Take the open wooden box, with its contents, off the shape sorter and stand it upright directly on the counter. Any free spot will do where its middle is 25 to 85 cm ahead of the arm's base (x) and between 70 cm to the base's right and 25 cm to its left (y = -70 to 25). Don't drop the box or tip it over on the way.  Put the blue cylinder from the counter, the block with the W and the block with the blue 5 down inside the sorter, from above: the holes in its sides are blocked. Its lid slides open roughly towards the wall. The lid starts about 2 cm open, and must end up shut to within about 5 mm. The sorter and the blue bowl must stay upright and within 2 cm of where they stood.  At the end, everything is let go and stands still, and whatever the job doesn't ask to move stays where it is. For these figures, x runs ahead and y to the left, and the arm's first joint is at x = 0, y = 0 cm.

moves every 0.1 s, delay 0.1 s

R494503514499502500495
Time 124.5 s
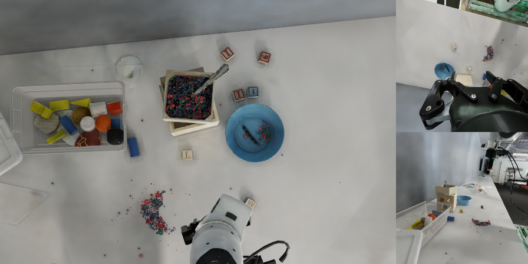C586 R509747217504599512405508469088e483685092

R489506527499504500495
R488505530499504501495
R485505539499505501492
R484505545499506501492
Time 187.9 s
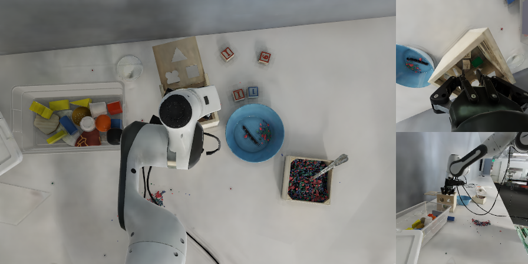C586 R493797290508598520411498546039e476695164

R482435470503486495504
R474449461504484495500
R468473455504485495507
R465490453504486496500
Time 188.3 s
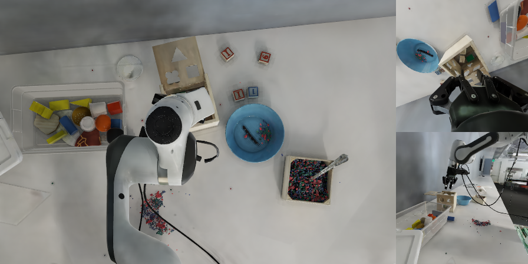C586 R487779285507597525406498535043e477688153

R466499457504487496500
R477503469504491497500
R478503471504491497500
R477501471505491498500
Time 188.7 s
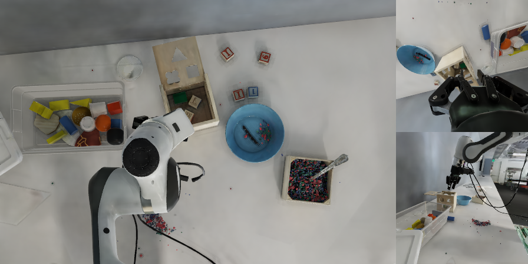C586 R477778273506596528403499523046e477683140

R473500469506490498500
R479499475505492498500
R478498473505492498505
R476497472505491498505
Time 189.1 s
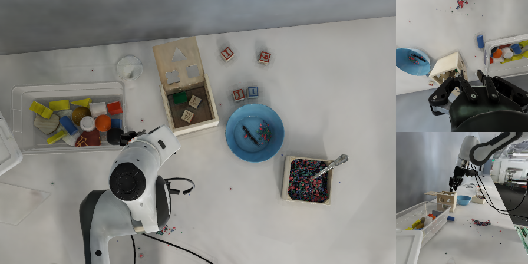C586 R469779265504595532401499514046e478681132

R471497470506490498500
R478497476505492498500
R477502476506491499500
R477507475507490499500
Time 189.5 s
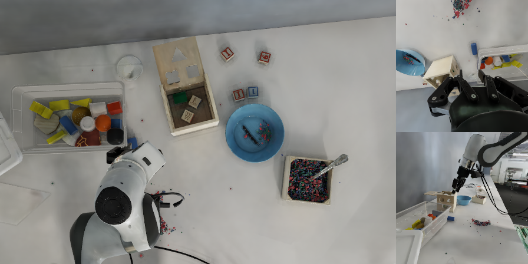C586 R460779257501594535400499505051e478681124

R475511475507489499500
R479522479507487499505
R485531486507487499505
R491538492507487499505
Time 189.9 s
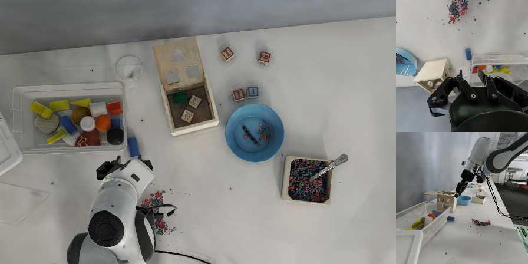C586 R453784250497592540400500494054e479680119

R496543498506488500500
R498543503506489500500
R499541508505490500500
R499536510504492501500
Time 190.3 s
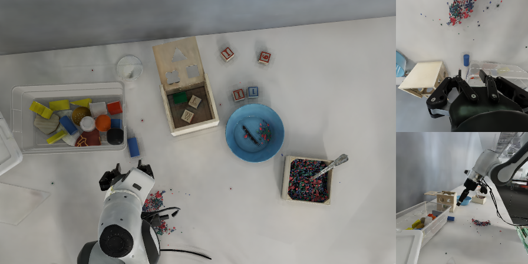C586 R451797246492589545402501481057e479680123

R498525511503495501500
R498520511502496500500
R498516511502496500500
R499514510503496500500
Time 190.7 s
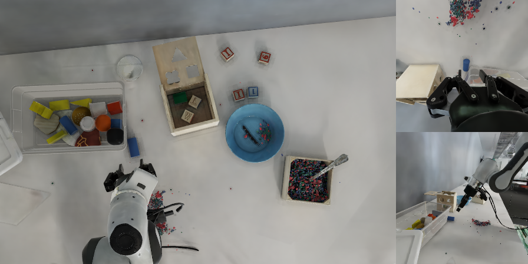C586 R451804246489589545403500476057e478681129

R500513510503497500500
R500513510503498500500
R500512510502498500500
R500511510502498499500
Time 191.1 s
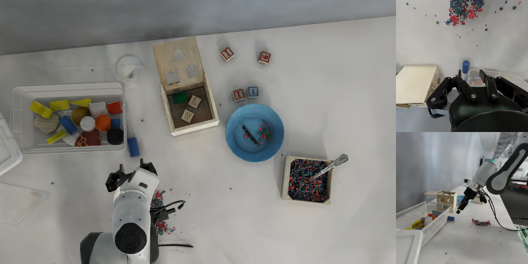C586 R451808246486588546404499473057e477682132

R501510511503497499500
R501507512503498498500
R501503514503499498500
R501500516503499498500
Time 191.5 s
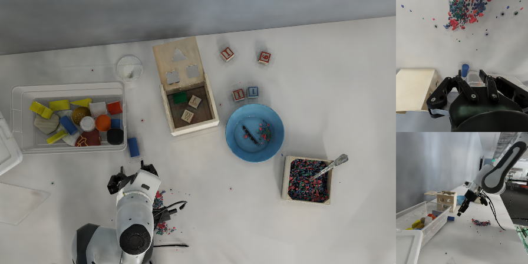C586 R450811245484588545404498471057e475682135

R502498517503500498500
R502497517503500498500
R502496517502501498500
R502497517502501498500
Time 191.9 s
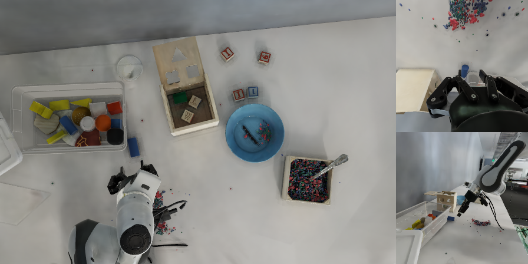C586 R450811245484587546405498470057e474682136

R502498514
R501500509
R499501505
hold
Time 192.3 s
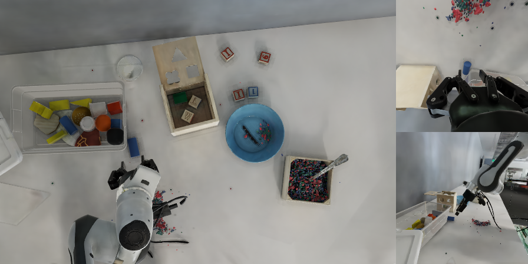C586 R451811249486587547404500470057e473683137

hold
hold
R501498498
R501498498
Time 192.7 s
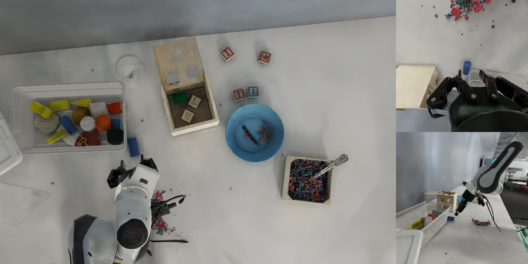C586 R450811249486587547404501471057e472683138

R501498498
R501499498
R501499498
R501499498
R501499498
R501501504501499500500
R499505506502499500500
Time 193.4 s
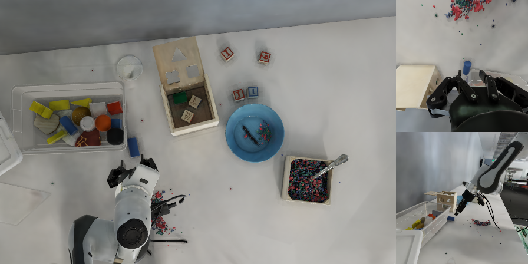C586 R451811249486587547404501471057e472683138

R497506513504499500500
R492510516504498500500
R493511517503498498500
R495519518502498498500
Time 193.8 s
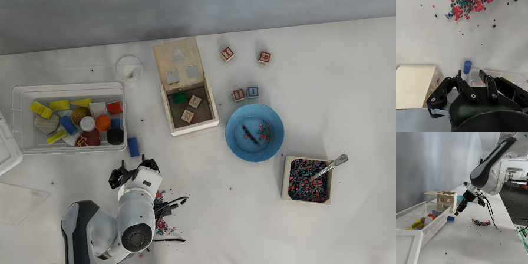C586 R451811250484585550404499471057e469684139

R496524516
R496526515
R494525515
R493522514
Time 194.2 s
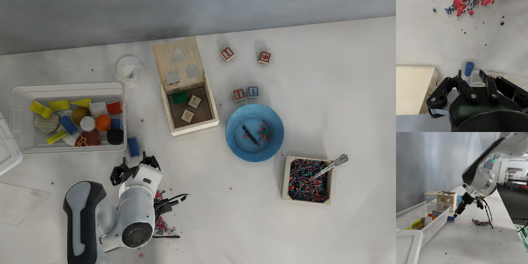C586 R451815252486585551404501471057e465686144

R492518512
R492516510
R493516508
R493515507
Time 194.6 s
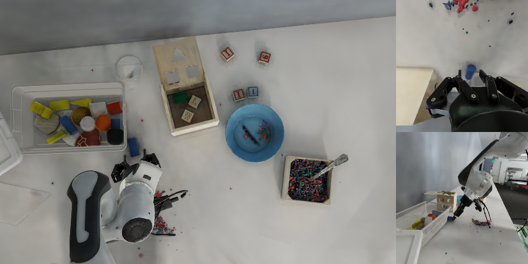C586 R451819253486585551404502471057e461688148

R494514507
R495512507
R495510507
R495509507
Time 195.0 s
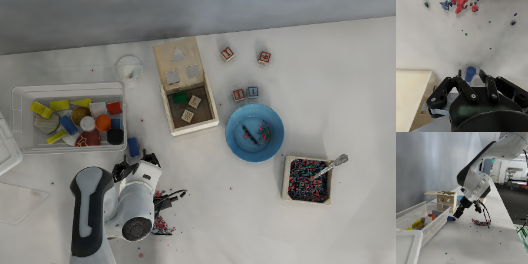C586 R451822254486585551404502471057e460689150

R495508507501499500460
R495507507501499500460
R495506507501499500460
R495506506500499500460
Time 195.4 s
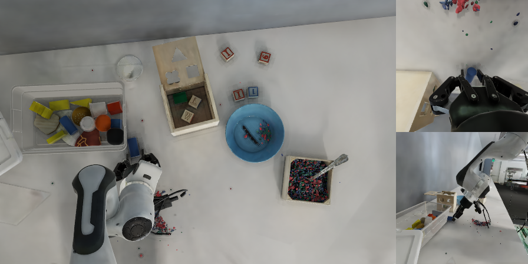C586 R451822254486585551404502471033e459689151

R494506505500499500467
R495506504500499500472
R496506503500499500472
R496506502500499500472
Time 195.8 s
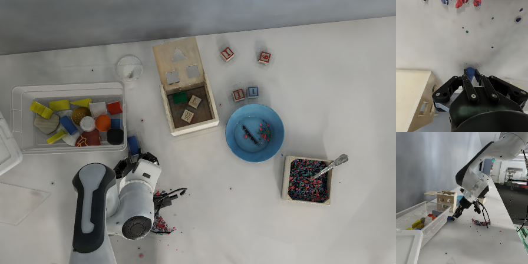C586 R450822255486584552405502470028e459690152

R498506501
R498506499
R499506498
R499506498
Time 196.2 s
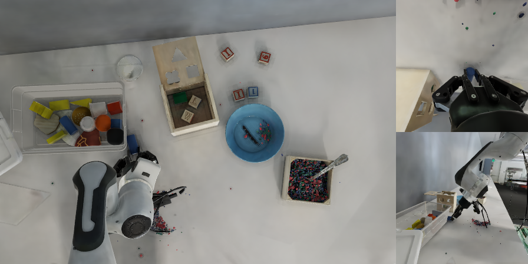C586 R450822256485584552405502470028e459690152

R499506497
R499506497
R499506497
R499506497
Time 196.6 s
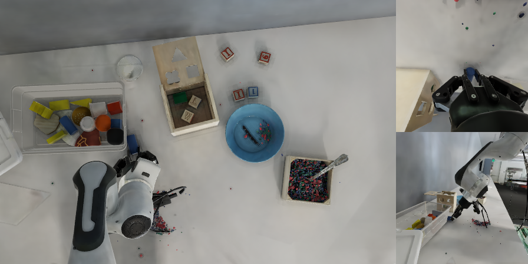C586 R450822256486584552405502470028e459690152

R499506497
R499506497
R499506497
R499506497
R499506497
R499506497
R499506497
R499506497
R499506497
R508494496
R516483494
R522473495498499500490
R520465492497498501490
